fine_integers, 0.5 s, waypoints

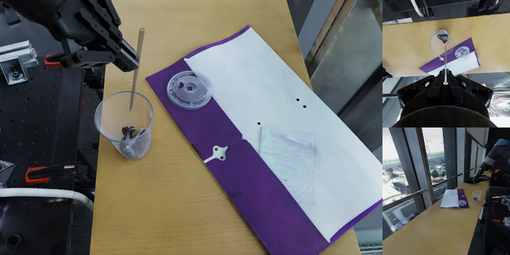R 479 -36 245, 50 -4 -86, 9 100 0, 5. Camera 543 -304 555, 4 46 -89, 100 -7 2
47893,-3560,24484,1123,26114,-289,540

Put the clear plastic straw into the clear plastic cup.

47830,-3475,21393,1105,26162,-276,0
